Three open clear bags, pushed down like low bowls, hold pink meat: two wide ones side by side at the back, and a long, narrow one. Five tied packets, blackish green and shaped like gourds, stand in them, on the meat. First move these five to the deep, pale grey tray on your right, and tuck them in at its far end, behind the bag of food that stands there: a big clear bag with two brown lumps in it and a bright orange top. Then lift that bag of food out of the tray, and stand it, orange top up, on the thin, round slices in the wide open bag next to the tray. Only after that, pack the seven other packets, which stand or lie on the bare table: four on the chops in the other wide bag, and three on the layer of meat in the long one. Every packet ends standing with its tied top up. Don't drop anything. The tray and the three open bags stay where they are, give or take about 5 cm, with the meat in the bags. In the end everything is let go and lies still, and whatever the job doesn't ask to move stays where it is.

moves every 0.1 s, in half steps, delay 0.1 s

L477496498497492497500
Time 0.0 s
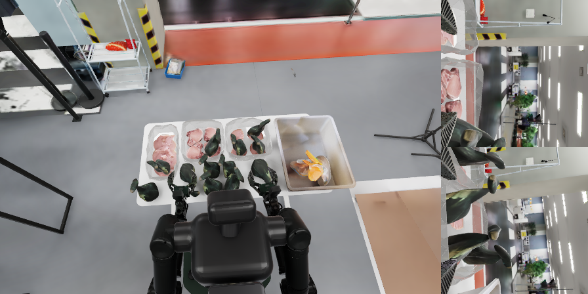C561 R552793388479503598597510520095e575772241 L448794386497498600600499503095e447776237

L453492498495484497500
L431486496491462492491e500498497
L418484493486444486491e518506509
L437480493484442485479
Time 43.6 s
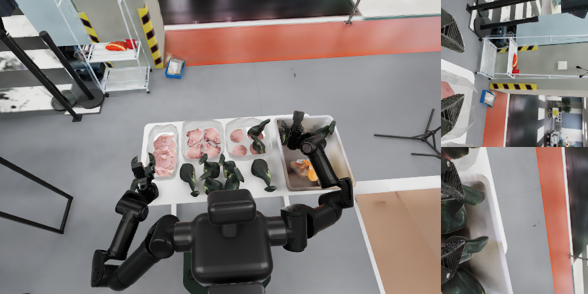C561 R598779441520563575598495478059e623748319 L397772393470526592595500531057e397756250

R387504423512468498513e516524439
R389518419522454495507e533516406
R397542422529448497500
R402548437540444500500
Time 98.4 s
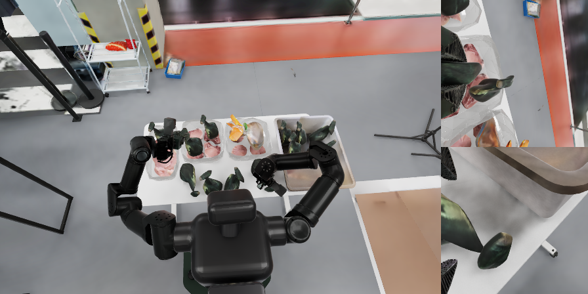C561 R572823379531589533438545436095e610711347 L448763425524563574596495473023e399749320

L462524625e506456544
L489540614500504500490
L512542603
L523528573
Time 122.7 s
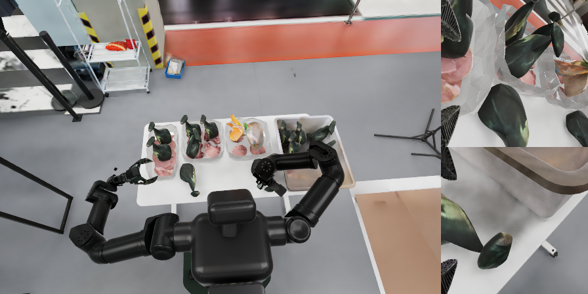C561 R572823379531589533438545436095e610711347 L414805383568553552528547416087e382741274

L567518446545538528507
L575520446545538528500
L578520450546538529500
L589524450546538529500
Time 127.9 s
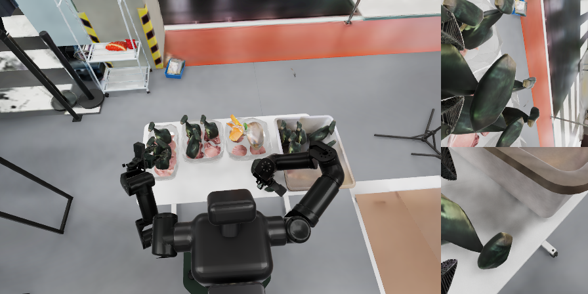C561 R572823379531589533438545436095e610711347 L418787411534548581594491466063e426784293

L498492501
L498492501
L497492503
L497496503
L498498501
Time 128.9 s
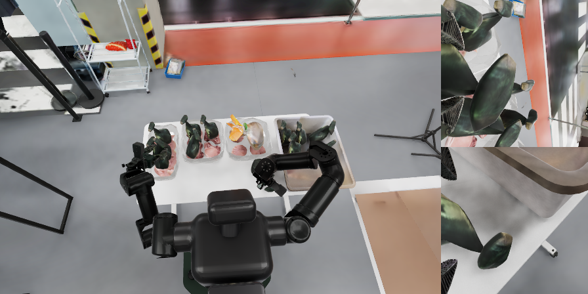C561 R572823379531589533438545436095e610711347 L415789412533548581594489468062e428784293

L465582496490482482490
L475588492491488487490
L485576492496494493490e501504473
L491558492e491502471
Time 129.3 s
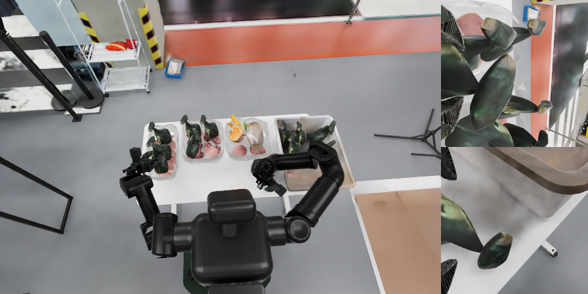C561 R572823379531589533438545436095e610711347 L410804412530548582595479477062e431785292

L489550491
L495534497
L500526497
L503516497499502498533e487498488
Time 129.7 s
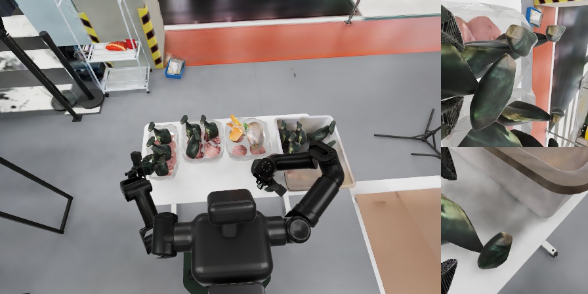C561 R572823379531589533438545436095e610711347 L409811411529549582595479478062e430786288

L503508497499502498533e481496487
L502508496497500503529
L503510495498500501515
L505508496
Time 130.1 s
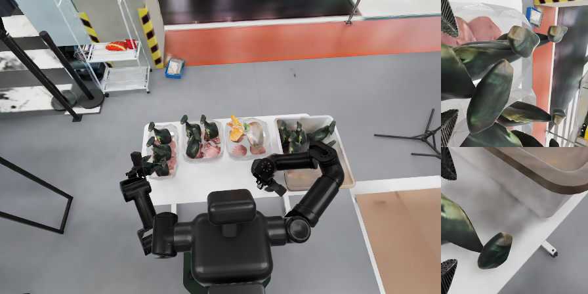C561 R572823379531589533438545436095e610711347 L409811411530548582595480478094e428785287

L505510496
L502506499
L502504499
hold
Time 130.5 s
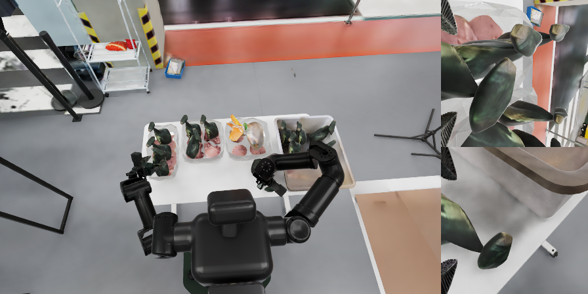C561 R572823379531589533438545436095e610711347 L409812411530549582595479478095e428785287

hold
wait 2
R500506500 L492490481
R500512500502502499500 L485478460
R500520503510504487500 L472448437
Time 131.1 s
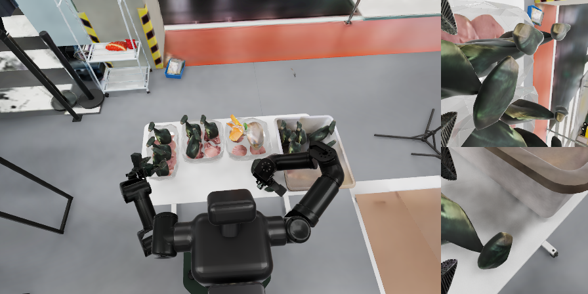C561 R572824379532589533438546437095e608712349 L408810407530549582595479477095e427785284

R500524503516506479500 L468422422
R500530497518506474500 L469406432e455482459
R506528500519508470500 L475404445e451478473
R507524499516506476500 L478428461
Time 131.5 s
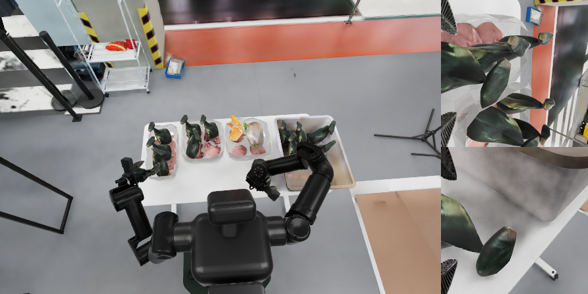C561 R573828381550575543445566448095e599719353 L404793394531549582595478477095e422783277

R508518504513504481500 L482450476
R516520510507502489500e466506513 L491476487
R517524514e478494511 L495490497
R521514519500500497460
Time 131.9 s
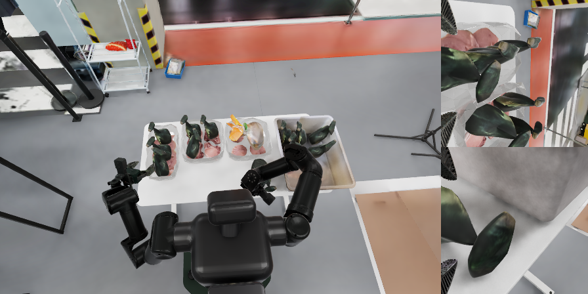C561 R575833383556569546450573453095e592724356 L402787390530549582595479478095e418781276

R517512514502500499460
R509508508502500499460
R506504500500502500460
R505502503500502500460
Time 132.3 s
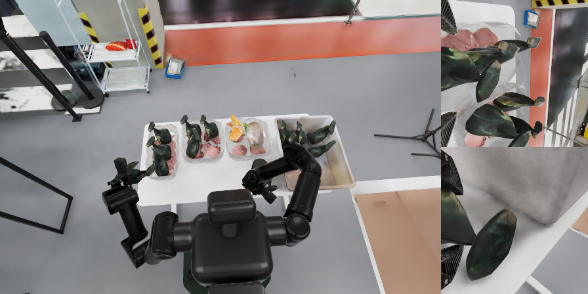C561 R577834384556568547451573453065e591723356 L402787390530549582595479478095e418781276

R504502502500500500460e494492502
R504500502500500500460e493492504
R503500503
hold
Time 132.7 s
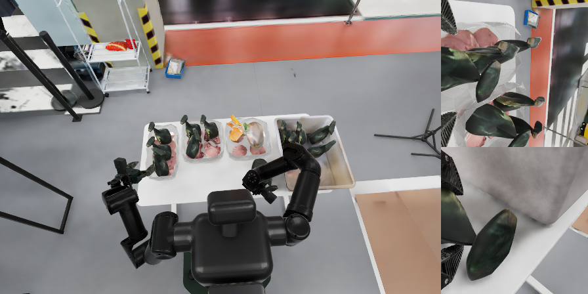C561 R577834384556569546450573453064e591722357 L402787390530549582595479478095e418781276

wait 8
R503478500
R503454497
R504412492501508507490
R503386485502516514490
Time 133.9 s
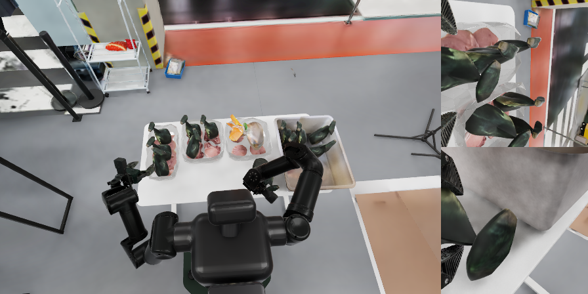C561 R578826381557570543448571453064e595715355 L402787390530549582595479478095e418781276

R488366495503522521490e554390467
R473360496499526527490e544384462
R445364525503532531490
R420380542503536534490
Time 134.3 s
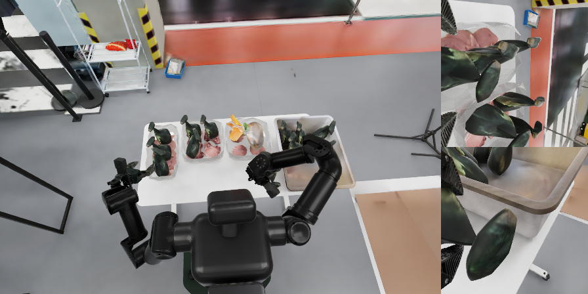C561 R574803378552579532430561462064e603699350 L402787390530549582595479478095e418781276

R405394558503540537490
R398406563501544538490e470448499
R394412564501548541490e469458503
R394414564499550543490
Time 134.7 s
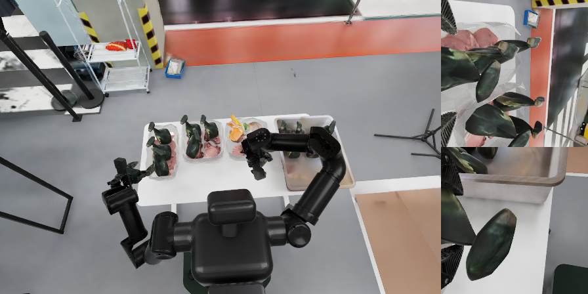C561 R552782388533594513406534491064e600688348 L402787390530549582595479478095e418781276

R392420558496552545490
R389424555496554545490
R387432549495556546490
R386436545495556546490
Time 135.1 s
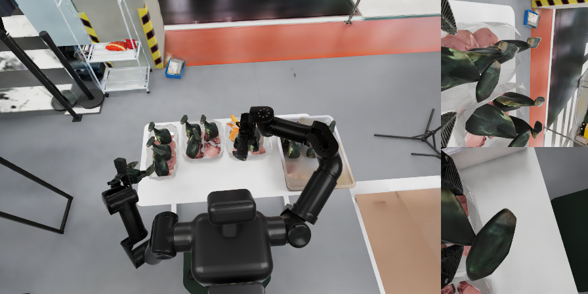C561 R528767398502600501404502529064e596685350 L402787390530549582595479478095e418781276

R387442543495556546490
R386446545495556546490
R388452551494556545490
R386458555494554545490
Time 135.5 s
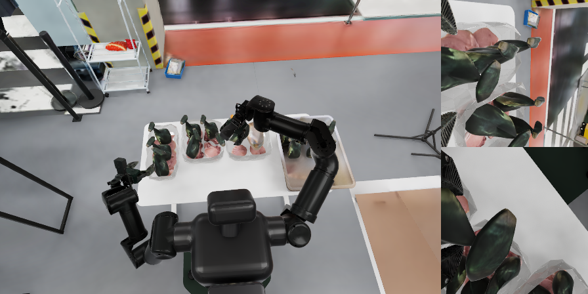C561 R507757406472596502425477563064e592686352 L402787390530549582595479478095e418781276

R384464564494556545490
R385466569494556545490e452514520
R388492572495552541490e445526525
R395516574496548538490
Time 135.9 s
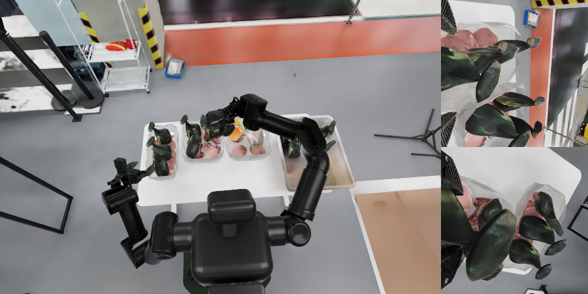C561 R480750422443580518474461588064e584692356 L402787390530549582595479478095e418781276

R426574549493546535490
R456616532493546535490
R488632505492538531490
R505620490494530526490
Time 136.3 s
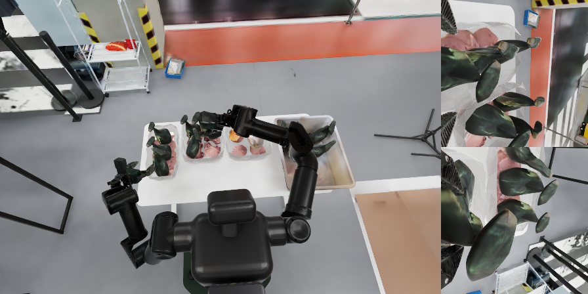C561 R470766431435567535510462592064e580705360 L402787390530549582595479478095e418781276

R506578492496520520490
R502552490495512512490
R496514498501506507490
hold
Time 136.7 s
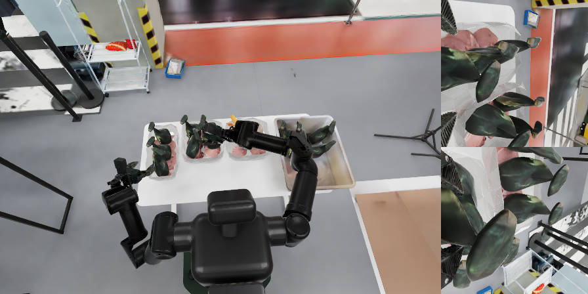C561 R471782430433561542527467590064e585719359 L402787390530549582595479478095e418781276

R496492501
R497492503
R497492503
R498494501
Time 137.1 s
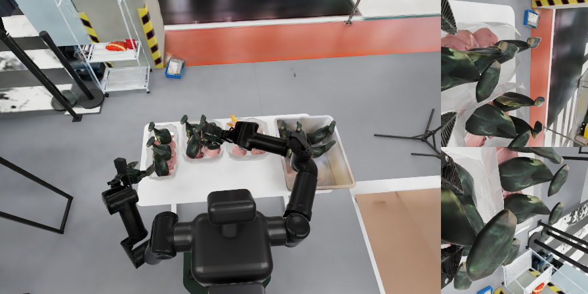C561 R471782430432560543527466590064e585720359 L402787390530549582595479478095e418781276

R500496500
hold
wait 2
R502518506500508506490
R503538510499516511490
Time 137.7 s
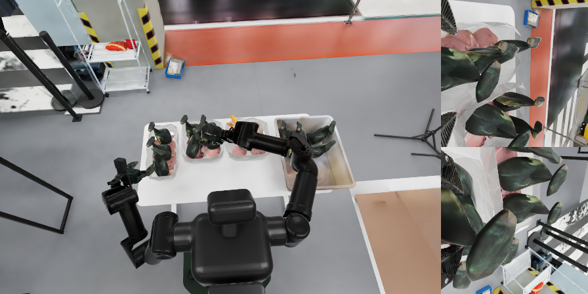C561 R470781431432558546530466589064e585723358 L402787390530549582595479478095e418781276

R508580501495522515490
R510600499496524517490
R510602494495514510490
R508590491495506504490
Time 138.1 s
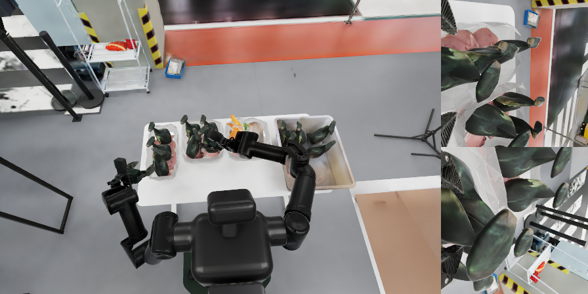C561 R472795432433552554545470584064e586732356 L402787390530549582595479478095e418781276

R503562495
R503552495
R502536496
R502528496
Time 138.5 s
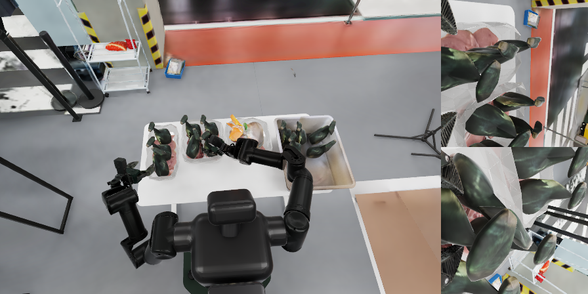C561 R473806432434551555547472583064e584739354 L402787390530549582595479478095e418781276

R500518497500500500531
R500510497500500500531
R500508497499500498528
R502510496499500498514
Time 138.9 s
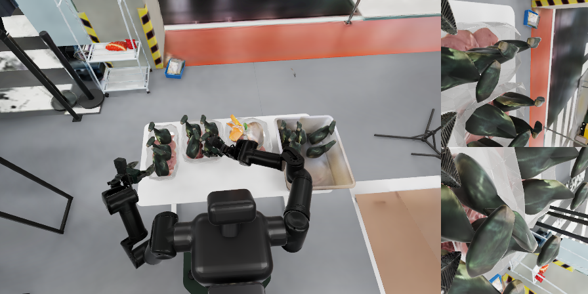C561 R472808432434550555547471583090e584740354 L402787390530549582595479478095e418781276

R502508496
R502508496
R502508496
R502508496
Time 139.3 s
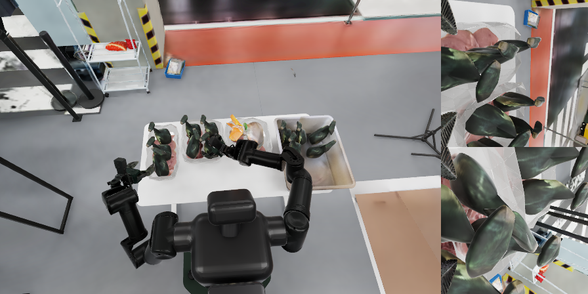C561 R472809431434551555547471583095e584740354 L402787390530549582595479478095e418781276

R500506497
hold
hold
hold
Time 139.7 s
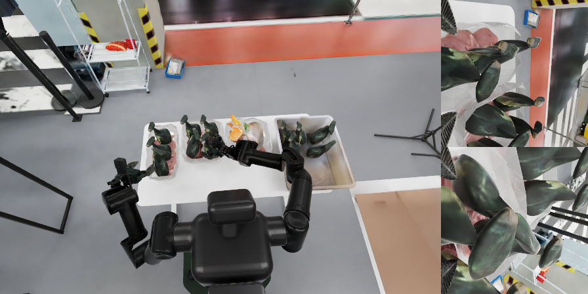C561 R473809431434551555547472583095e585740354 L402787390530549582595479478095e418781276

R515490490
R529480478
R530462458
R525452440
R525434431
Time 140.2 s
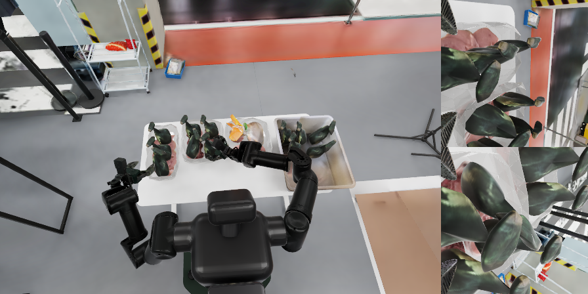C561 R479804423434551555548472583095e594737352 L402787390530549582595479478095e418781276

R530422433
R541416465
R553422489
R548442507
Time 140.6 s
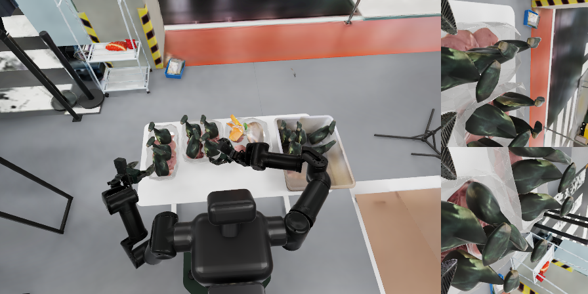C561 R488790415434552555547472584095e605730348 L402787390530549582595479478095e418781276

R529458507
R511478501
R504488502
R499496498
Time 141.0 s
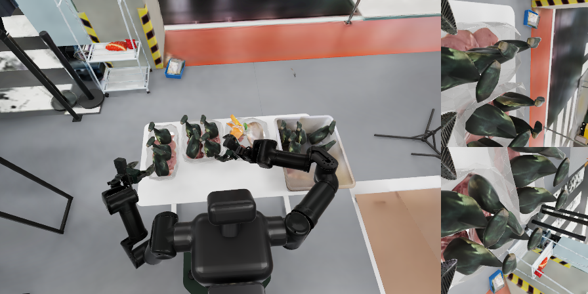C561 R492785415434551555547472583095e610726346 L402787390530549582595479478095e418781276

R498496501
R498496501
R498496501
R498496501
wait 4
R503496482
R504494462
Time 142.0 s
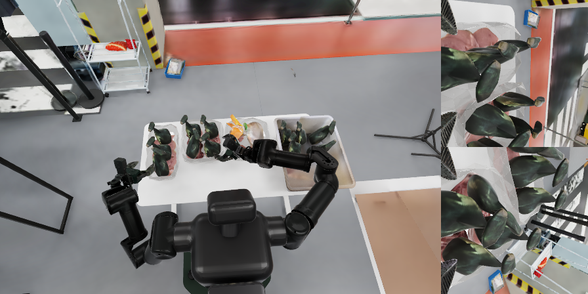C561 R492784414434551555548472583095e611726345 L402787390530549582595479478095e418781276

R508492438
R512490424
R508494435
R505496454
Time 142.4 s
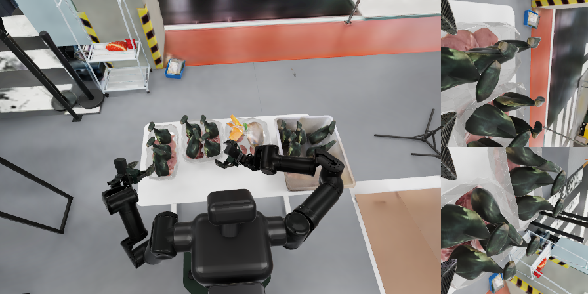C561 R494782402434551555548471583095e615725342 L402787390530549582595479478095e418781276

R505500478
R504504492
R502504499
hold
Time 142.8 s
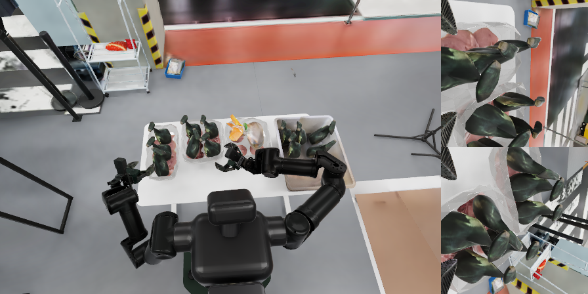C561 R494782400434551555547472583095e616725341 L402787390530549582595479478095e418781276

hold
hold
hold
hold
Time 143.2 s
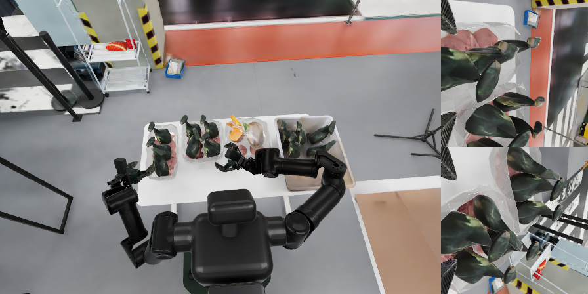C561 R494782399434551555547472583095e616725341 L402787390530549582595479478095e418781276

hold
hold
hold
hold
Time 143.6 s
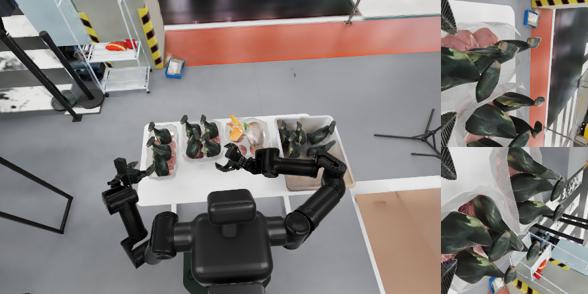C561 R494782399434551555547472583095e616725341 L402787390530549582595479478095e418781276

hold
hold
hold
hold
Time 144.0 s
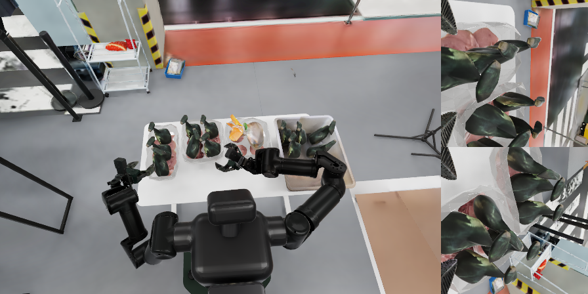C561 R494782399434551555547472583095e616725341 L402787390530549582595479478095e418781276

done
